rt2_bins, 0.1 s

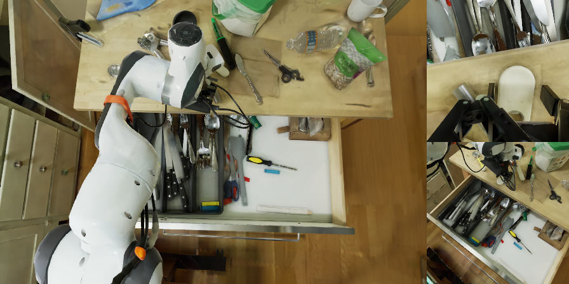R 733 -119 237, -3 0 -100, 15 99 -1, 64. Camera 412 -212 1127, 19 2 -98, 10 -100 0

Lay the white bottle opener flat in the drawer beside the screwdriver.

0 128 128 126 128 128 128 67
